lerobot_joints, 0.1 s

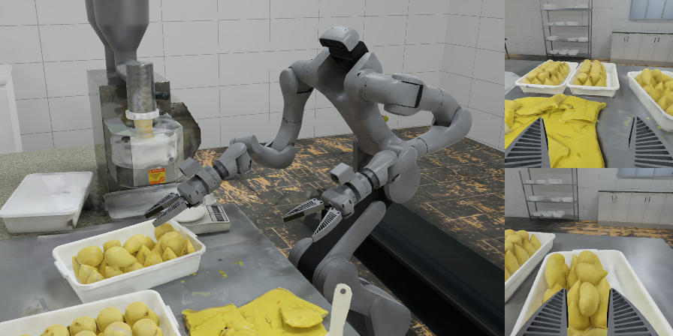R joints -50 -11 -24 -125 31 -50 -43, 634 -96 164, 91 0 -42, 0 -100 0, 58. L joints 127 -5 -8 -162 -6 16 -6, 349 265 212, 94 1 -35, 2 -100 1, 119. Base. Camera 1144 1319 865, -49 -80 -34, -85 52 0
{"right_j1.pos": -50.0, "right_j2.pos": -11.2, "right_j3.pos": -23.6, "right_j4.pos": -124.6, "right_j5.pos": 31.1, "right_j6.pos": -49.8, "right_j7.pos": -42.5, "right_grip.pos": 48, "left_j1.pos": 126.7, "left_j2.pos": -4.5, "left_j3.pos": -8.5, "left_j4.pos": -162.5, "left_j5.pos": -5.9, "left_j6.pos": 16.4, "left_j7.pos": -6.0, "left_grip.pos": 99, "forward.pos": 0.0, "left.pos": 0.0, "turn_left.pos": 0.0}

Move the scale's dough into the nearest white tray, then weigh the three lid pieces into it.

{"right_j1.pos": -54.1, "right_j2.pos": -11.2, "right_j3.pos": -23.4, "right_j4.pos": -133.5, "right_j5.pos": 31.9, "right_j6.pos": -54.6, "right_j7.pos": -46.0, "right_grip.pos": 82, "left_j1.pos": 126.7, "left_j2.pos": -4.5, "left_j3.pos": -8.4, "left_j4.pos": -162.5, "left_j5.pos": -5.9, "left_j6.pos": 16.4, "left_j7.pos": -6.0, "left_grip.pos": 99, "forward.pos": 0.0, "left.pos": 0.0, "turn_left.pos": 0.0}
